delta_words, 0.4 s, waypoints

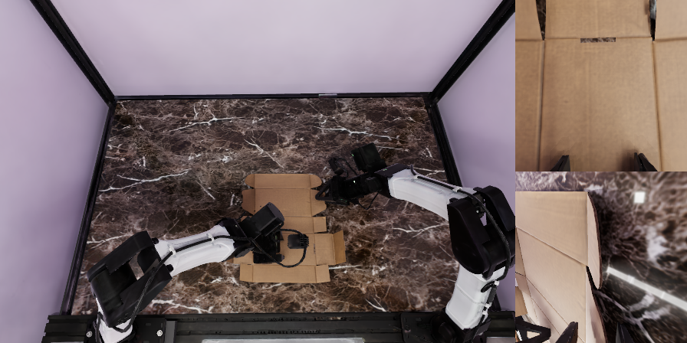R 190 886 322, -68 73 0, 73 68 -2, 29. L 58 892 171, 53 85 0, -1 0 -100, 44. Camera 908, -1 91 42, 100 1 0

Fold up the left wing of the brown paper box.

R left 21 up 1 near 5 tipnear 2 tipright 1 close 13 L left 3 down 12 near 1 tipnear 1 tipleft 3 open 1
